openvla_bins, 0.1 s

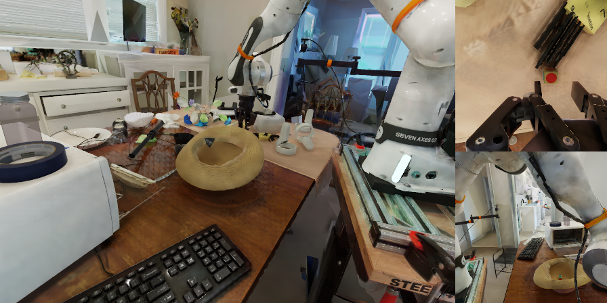R 78 -109 1113, -7 91 41, 60 37 -71, 44. Camera 414, 7 -91 -42

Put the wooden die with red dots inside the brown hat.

128 132 130 128 128 128 127
